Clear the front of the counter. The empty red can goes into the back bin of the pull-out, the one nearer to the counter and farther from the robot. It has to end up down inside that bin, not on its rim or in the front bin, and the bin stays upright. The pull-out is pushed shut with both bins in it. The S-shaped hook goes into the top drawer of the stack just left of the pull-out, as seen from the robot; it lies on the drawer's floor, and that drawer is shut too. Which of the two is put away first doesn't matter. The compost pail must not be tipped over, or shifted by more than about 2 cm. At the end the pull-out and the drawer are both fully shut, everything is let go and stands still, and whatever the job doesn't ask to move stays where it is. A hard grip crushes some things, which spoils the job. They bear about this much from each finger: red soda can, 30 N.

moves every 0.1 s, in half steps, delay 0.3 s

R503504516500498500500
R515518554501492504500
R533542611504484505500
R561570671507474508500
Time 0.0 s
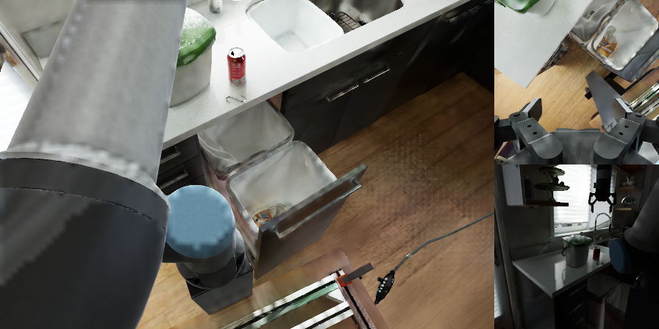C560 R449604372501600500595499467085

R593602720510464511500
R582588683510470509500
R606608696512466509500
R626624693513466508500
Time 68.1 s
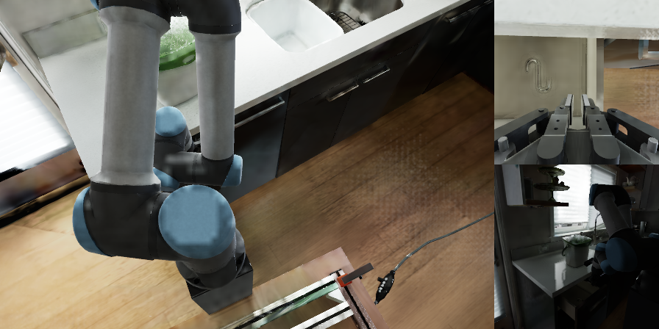C560 R455721385499598522585489552011

R577446460493500486500
R546468473495500491500
R524484485
R512492492
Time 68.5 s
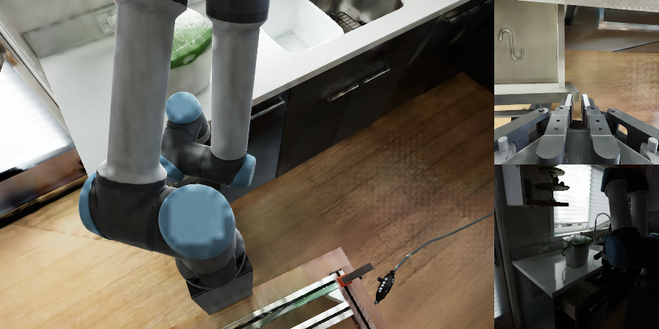C560 R473709379509598517583483552011

R505496496
hold
hold
hold
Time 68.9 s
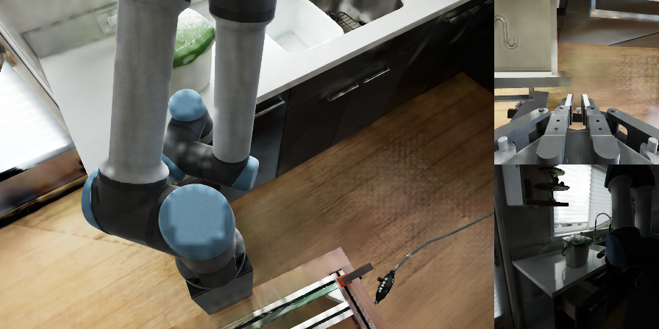C560 R477706377512598516583482553011

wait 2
R502512493495498504500
R503542471481496513500
R499580439462494530500
R489612404447490553500
R471626377439490575500
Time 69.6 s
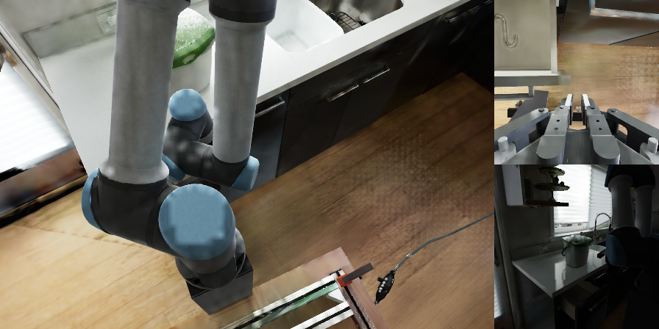C560 R477706376512598515583482553011

R449620368442494593500
R430598374451500602500
R423568396463506600500
R431540425478508582500
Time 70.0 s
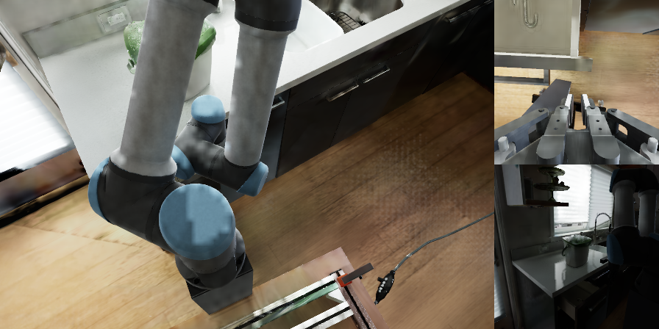C560 R476718366494600495582508557011

R450520454488508557500
R469510477495506534500
R483506489498504518500
R492504496499502509500
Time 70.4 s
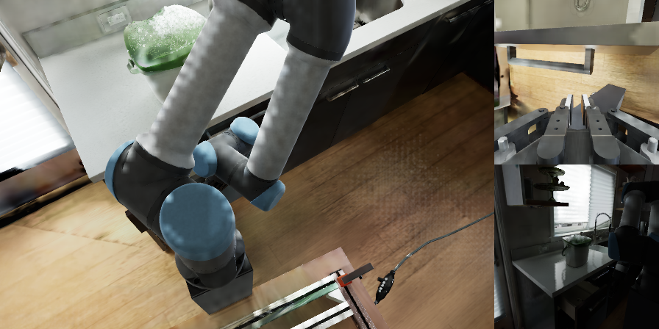C560 R468728353456587479571548552011

R497502499
hold
hold
hold
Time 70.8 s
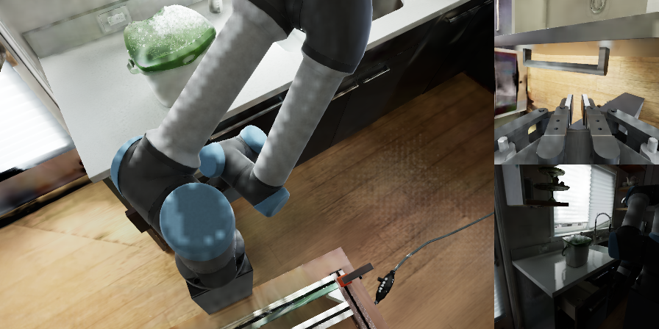C560 R466728351447582478566556549011

hold
hold
hold
R496510506500500500488
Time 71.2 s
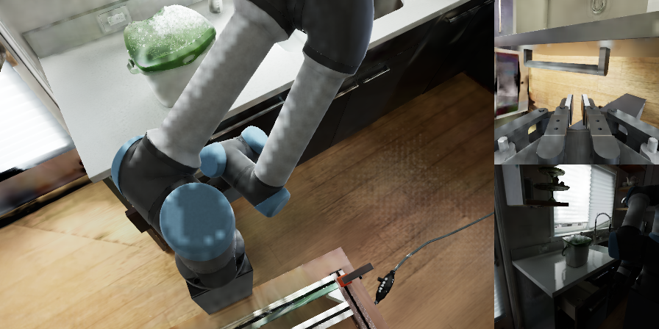C560 R466728351446581478566557549011

R493520511500500500488
R489530517500500500488
R488536519
R486540520
R487536517
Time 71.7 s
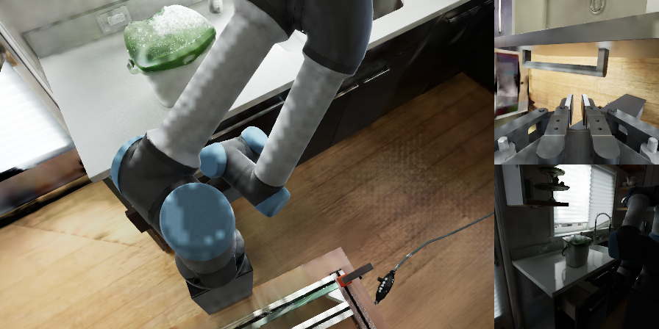C560 R465729351446581478566557549007

R487530517
R488522519
R488514519
R488510519502500499499
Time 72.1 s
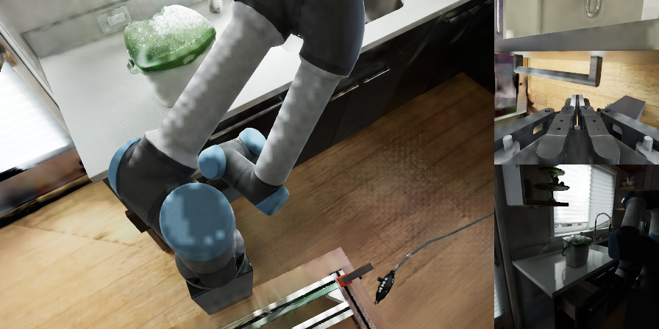C560 R464734354445581478566557549001

R488506519504500501499
R487504517
R486502520506500500499
R485500522507500502499
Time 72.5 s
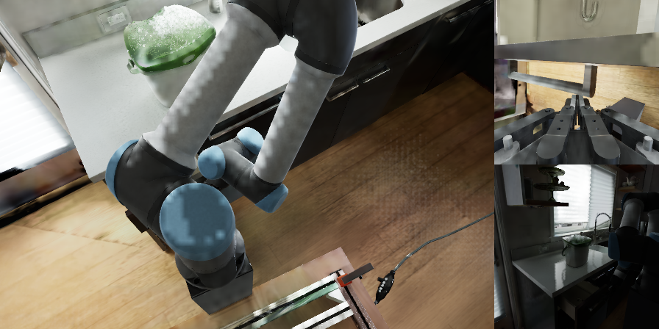C560 R463736356446581478566557549001

R480500528509500501499
R478500533510500503499
R475502538511500502499
R472502542511500502499
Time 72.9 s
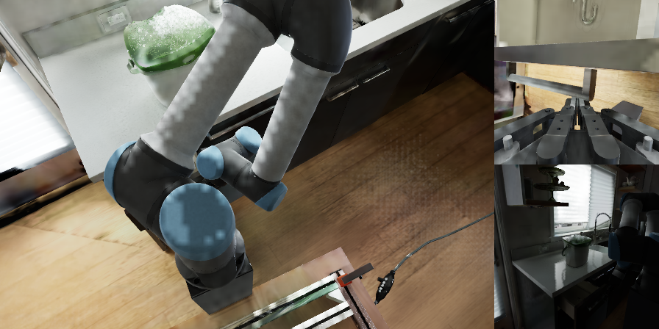C560 R461736358445581481565556551001

R472502542511500502499
R471502544512502504499
R477500536510502503499
R477500536510502503499
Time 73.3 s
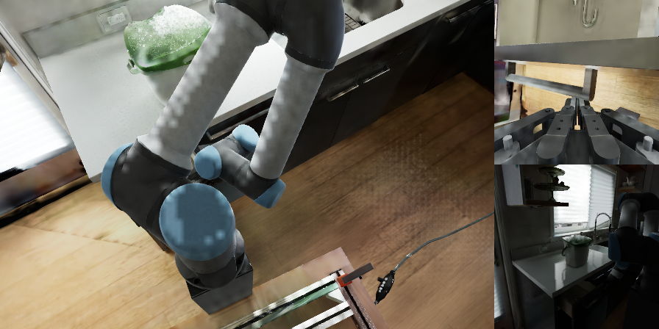C560 R458736362444582484565555553001

R477500536510500503499
R474500539511500502499
R472502542511500502499
R473502544512502504499
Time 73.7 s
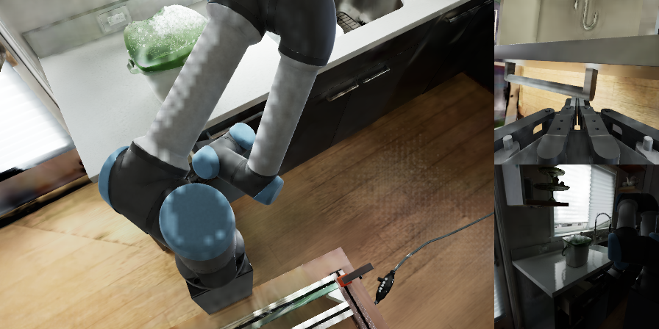C560 R456737367443581488565553555001

R471502544512502504499
R477500536510502503499
R477500536511500502499
R477500536511500502499
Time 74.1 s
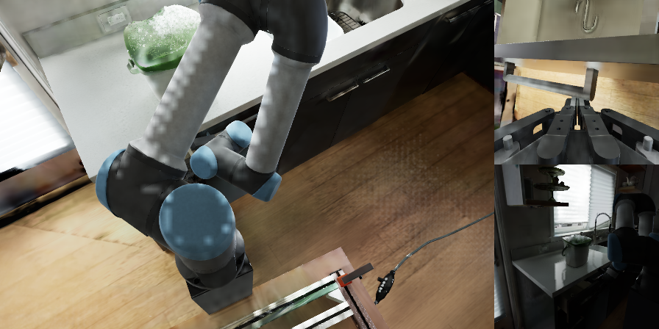C560 R453737372442581492564551557001

R474500539511500502499
R472502542511502502499
R471502544512502504499
R471502544512502504499
